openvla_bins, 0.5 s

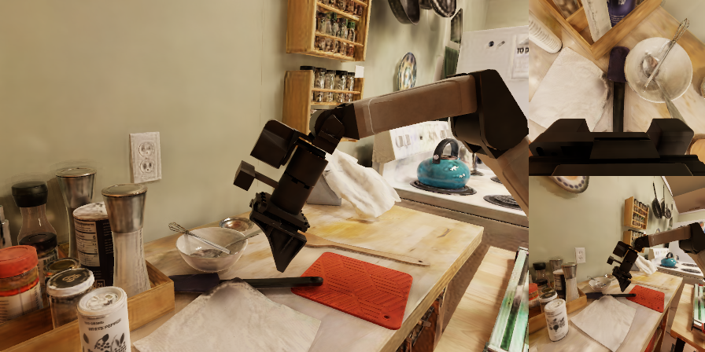R 31 149 565, -46 87 17, -4 -22 98, 38. Camera 336, 3 -97 -23

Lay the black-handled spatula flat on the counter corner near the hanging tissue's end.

121 143 131 127 129 129 133
